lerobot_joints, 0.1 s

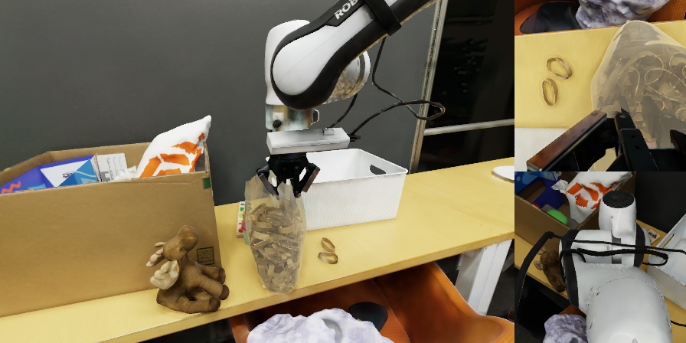R joints 7 46 3 -79 -4 126 38, 727 122 171, 1 0 -100, 45 90 1, 20. Camera 368 470 427, 75 -56 -34, -61 -79 -4
{"j1.pos": 7.4, "j2.pos": 45.6, "j3.pos": 2.8, "j4.pos": -79.1, "j5.pos": -3.8, "j6.pos": 125.8, "j7.pos": 38.1, "grip.pos": 22}

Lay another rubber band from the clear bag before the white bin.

{"j1.pos": 7.4, "j2.pos": 46.5, "j3.pos": 2.8, "j4.pos": -78.4, "j5.pos": -3.8, "j6.pos": 124.6, "j7.pos": 38.0, "grip.pos": 22}
